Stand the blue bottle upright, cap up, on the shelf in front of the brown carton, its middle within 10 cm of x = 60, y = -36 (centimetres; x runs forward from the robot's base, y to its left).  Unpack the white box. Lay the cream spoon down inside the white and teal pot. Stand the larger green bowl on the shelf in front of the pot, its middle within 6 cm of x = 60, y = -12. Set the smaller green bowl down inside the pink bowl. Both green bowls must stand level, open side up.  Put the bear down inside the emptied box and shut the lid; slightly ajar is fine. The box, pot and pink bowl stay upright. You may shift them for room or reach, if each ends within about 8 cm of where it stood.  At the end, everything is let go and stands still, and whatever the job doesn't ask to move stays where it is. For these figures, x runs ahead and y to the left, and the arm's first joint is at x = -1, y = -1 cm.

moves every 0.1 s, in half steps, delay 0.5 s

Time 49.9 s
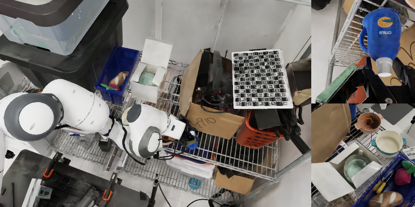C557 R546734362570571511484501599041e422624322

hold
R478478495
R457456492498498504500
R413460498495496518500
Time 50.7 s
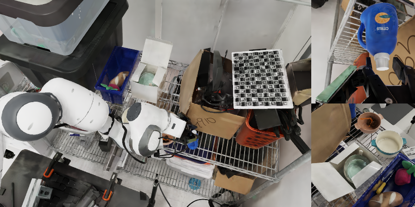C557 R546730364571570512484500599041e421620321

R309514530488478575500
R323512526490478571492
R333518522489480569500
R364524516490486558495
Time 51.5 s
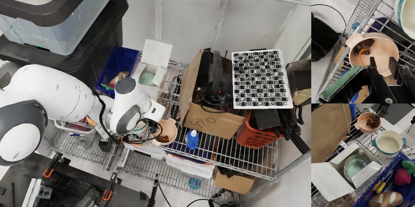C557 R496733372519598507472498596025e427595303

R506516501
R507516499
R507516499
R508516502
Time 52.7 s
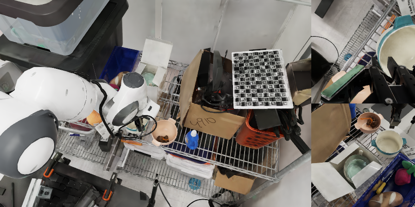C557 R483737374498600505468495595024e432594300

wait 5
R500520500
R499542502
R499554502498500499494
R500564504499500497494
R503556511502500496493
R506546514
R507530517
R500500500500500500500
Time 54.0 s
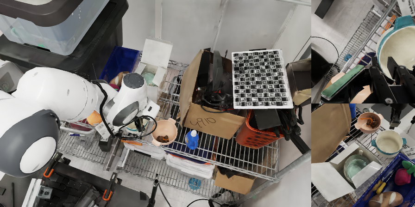C557 R482739373497600504468495595023e432596301

hold
hold
hold
R504500506501500498511
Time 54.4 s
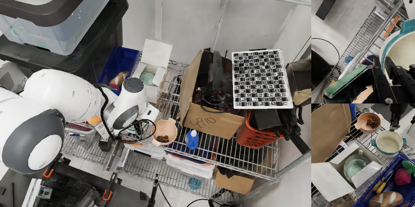C557 R482743373497600503468496595015e433598302

R506500514504500497511
R506508514504500497507
R506518514
R505526512
R505530512
R505528512
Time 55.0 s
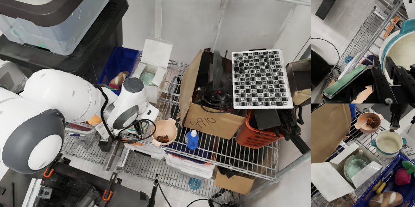C557 R482743373497600503468496595026e433598302

R506522514
R506516514
R508512515
R507510513
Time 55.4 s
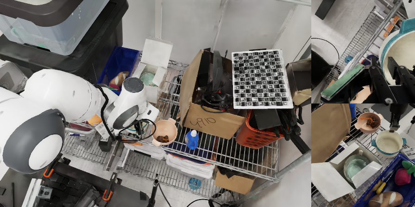C557 R482744373497600503468496595025e433598303

R507512513
R506512510
R504510506
R503506504
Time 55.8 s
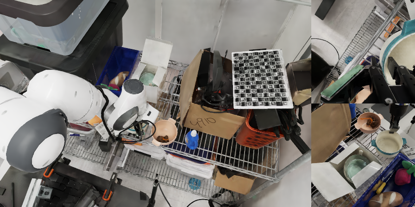C557 R482746373497600503468496595025e434599303

hold
hold
R500496500
R498496499
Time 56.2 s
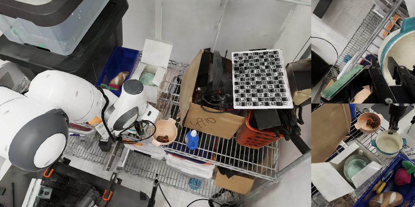C557 R482747374498600505468495595025e434600304

R499496497
R499496497
R499496497
R499498497
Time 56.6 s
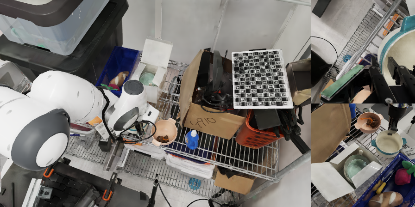C557 R483747375499600505468495595025e434601304

R496498498
R496496498
R498496499499500502475
R499496497499500502475
R499496497499500502477
R499496497497500501487
R496498498
R496496498
hold
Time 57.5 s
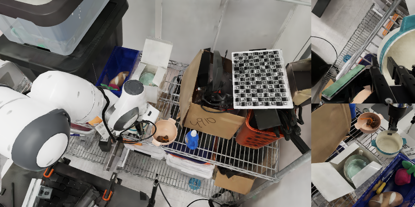C557 R483747375498600505468495595013e435601304

hold
hold
hold
hold
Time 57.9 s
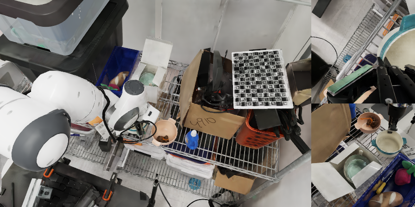C557 R483747375498600505468495595004e435601304

R502496510501494498496
R502492519501488498496
R503492538501476498496
R505496552500466500496
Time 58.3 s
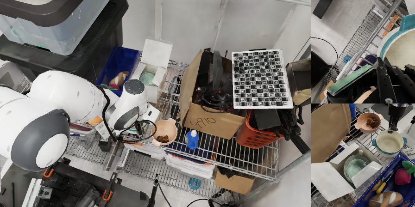C557 R482747375497600504468495595004e434601304

R505500565498458499496
R507510573499454497496
R512522565499460497496
R513530554501468498496
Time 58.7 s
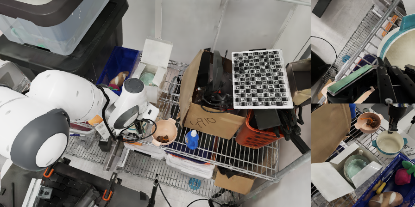C557 R482746377497600505464495593004e434601304

R514534539500476500496
R514534530500482500496
R515528519500488500496
R513524514500494500496
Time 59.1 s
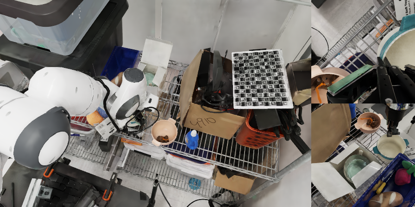C557 R481742386497600504446495584004e434603306

R512520508
R511518505
R512516504
R510516503
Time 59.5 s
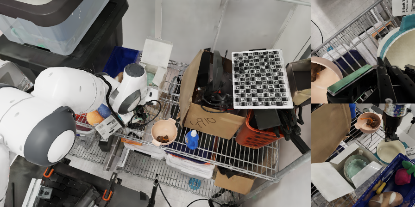C557 R481745390496600504439495579004e435606308

R510516503
R505512503
R503508504
hold
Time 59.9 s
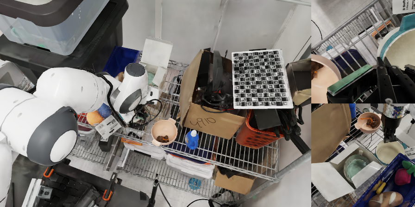C557 R481745391496600504438495578004e436608308

hold
hold
hold
hold
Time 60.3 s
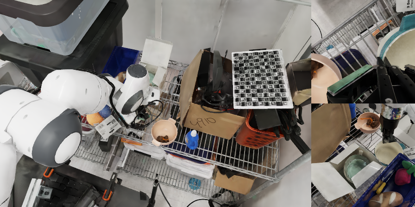C557 R483747391496600503437495578004e437609309

hold
R501498498501500498514
R501498498501500498514
R501498498501500498513
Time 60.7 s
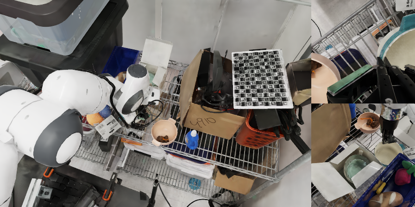C557 R483747391496600504437495578004e438610309

R501498498501500498505
hold
hold
R497498496
R498500495
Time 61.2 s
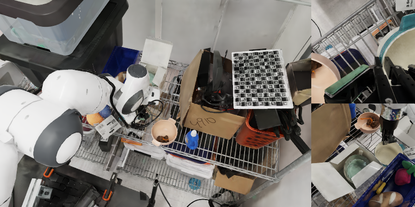C557 R483747391496600504437495578015e438610309

R498500495
R498498495
R497498496
R499466497
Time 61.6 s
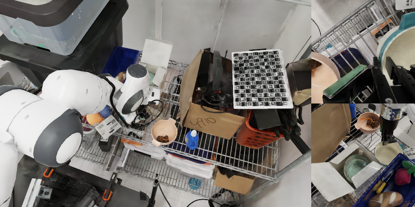C557 R483747392496600504437494578018e438610309

R501434498498502499500
R504402522497524501500
R503382542495546502500
R501380568493570501500
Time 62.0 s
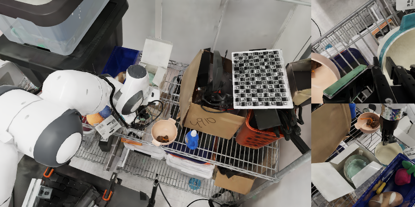C557 R483748391496600504437495578018e437609309

R499386589494582504500
R498412605494590504500
R500434614495594504500
R506470620494594504512
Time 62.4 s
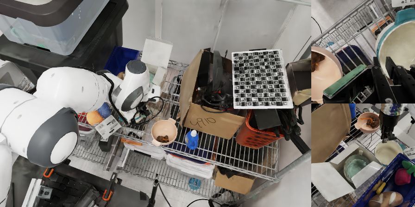C557 R484737394498600505443495582018e435606308

R511502627494590504512
R510526615495576504514
R510538604498562504505
R505538574498540504500
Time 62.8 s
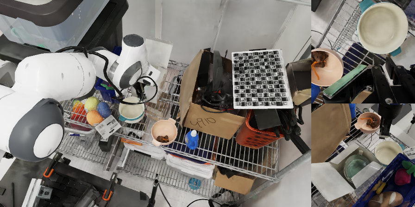C557 R485721404501600503475497597018e430604309

R501530550500524504500
R497520532499512506500
R494514521499508506500
R490510515501506507500
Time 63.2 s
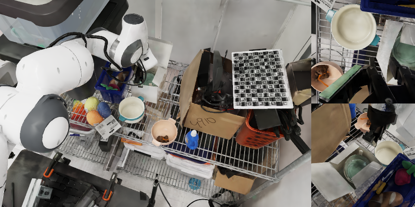C557 R486716419502600500520500598034e429616316

R489510512501506507500
R494508512502504505500
R497498514
R502490514
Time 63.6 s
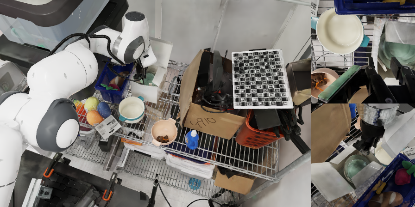C557 R487718424503600499527500596034e430626320

R502486510
R502488505
R499494502
hold
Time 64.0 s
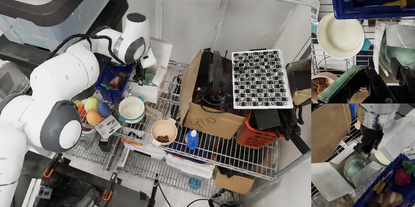C557 R486721424500600498529502596034e431629320

hold
hold
hold
R497502496
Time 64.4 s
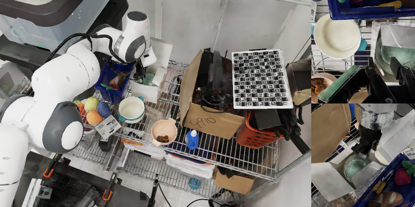C557 R486720425500600500529500596034e431630321

hold
hold
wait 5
R500496500
R504518500
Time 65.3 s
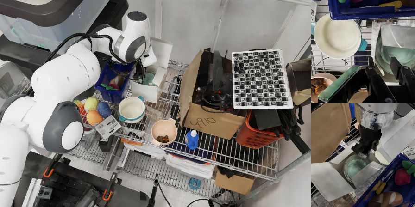C557 R486720425500600499529501596034e431630321

R507540499
R509554500501500498493
R510560503501500498493
R509552505501500498491
R510542507
R508526511
R510514512
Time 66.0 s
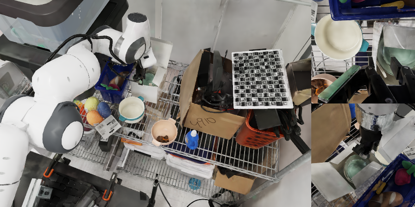C557 R486722424499600499529501596033e431630321

R509508514
R509506514
R509506514
R509506514
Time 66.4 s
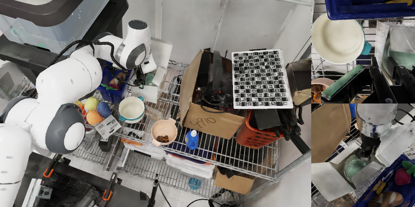C557 R486729423499600498530502596023e432633321

R509506514
R506506510
R505506507
R503504504
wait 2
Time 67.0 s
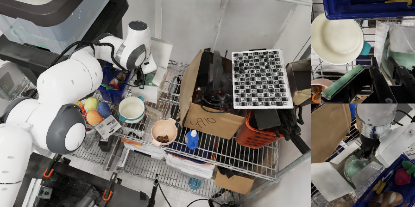C557 R487730424500600499529501596023e432634321

R498496499
R497496496
R497498496
R498498495
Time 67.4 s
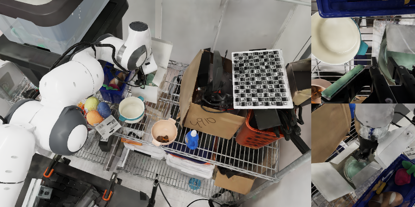C557 R487731425500600499529501596023e433636321

R498498495
R498498495
R498498495
R498498495499500502476
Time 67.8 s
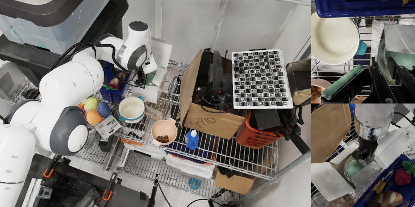C557 R487730425500600500529500596023e433636322

R498498495499500502476
R498498495499500502479
R496498495499500502488
R496498498
R496498498
R496498498
R496498498
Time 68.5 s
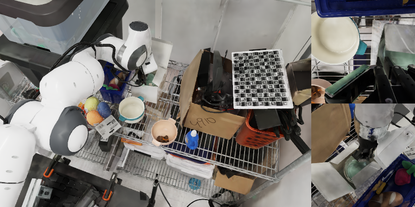C557 R488730425500600499529500596004e433636321

R496498498
R496498498
hold
R501494498500504500496
R501490498501510498496
R503490499501516498496
R503488499501518498496
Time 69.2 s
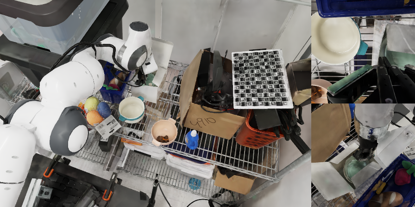C557 R487731425500600499530501596004e433636321

R505490498501530498496
R508490497502538496496
R512492495502548496496
R514492494500554496496
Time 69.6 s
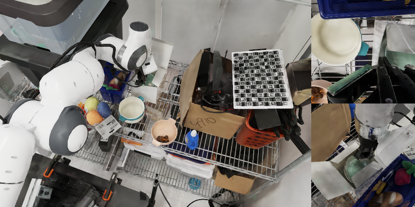C557 R487730424499600499532501595004e433635321

R516492495501558494496
R516494495501558494496
R515494497501552494496
R514494498501548494496
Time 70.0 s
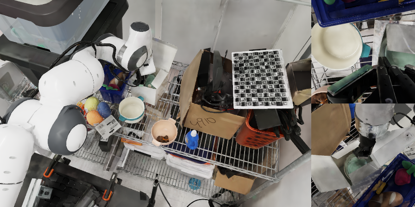C557 R486730423497600499548502588004e432634321

R513496502502536492496
R512496504504528493496
R510498507504518493496
R510500507503514495496
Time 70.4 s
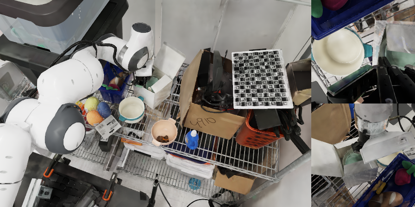C557 R487730421497600498570503571004e432632321

R510500507503508495496
R512498508503506495496
R512498508501504494496
R512498508501504494496
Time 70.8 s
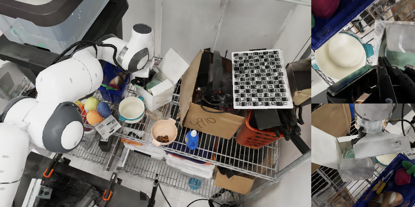C557 R488730420497600498580503559004e431632321

R512498508501502494496
R509500509503500495496
R506500510
R504502509
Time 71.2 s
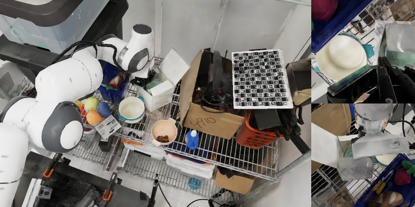C557 R488730420497600499582503557004e431631321

R502502505
R503504504
R502504501
R502504501
